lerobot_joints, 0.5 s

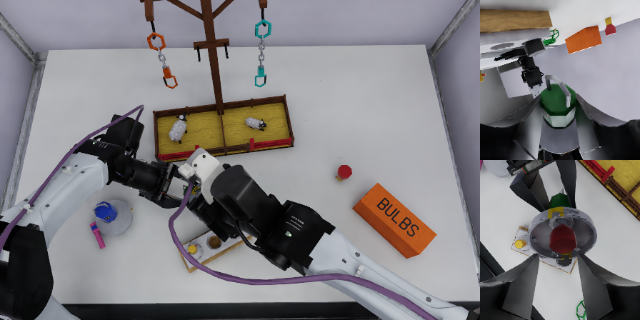R joints 51 87 73 -29 -1 1, 251 22 196, 43 59 -69, 79 -62 -3, 48. L joints -15 107 71 -44 50 -82, 297 76 126, -10 -76 -64, 90 -34 26, 36. Camera 68 -35 899, 37 2 -93, 0 -100 -2
{"right_j1.pos": 51.5, "right_j2.pos": 87.5, "right_j3.pos": 73.3, "right_j4.pos": -29.4, "right_j5.pos": -1.3, "right_j6.pos": 1.4, "right_grip.pos": 56, "left_j1.pos": -14.9, "left_j2.pos": 107.3, "left_j3.pos": 70.7, "left_j4.pos": -44.4, "left_j5.pos": 49.6, "left_j6.pos": -81.8, "left_grip.pos": 42}

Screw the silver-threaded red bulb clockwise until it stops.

{"right_j1.pos": 58.4, "right_j2.pos": 85.1, "right_j3.pos": 66.5, "right_j4.pos": -25.6, "right_j5.pos": 4.1, "right_j6.pos": -69.1, "right_grip.pos": 57, "left_j1.pos": -14.9, "left_j2.pos": 107.3, "left_j3.pos": 70.7, "left_j4.pos": -44.3, "left_j5.pos": 49.6, "left_j6.pos": -81.8, "left_grip.pos": 0}
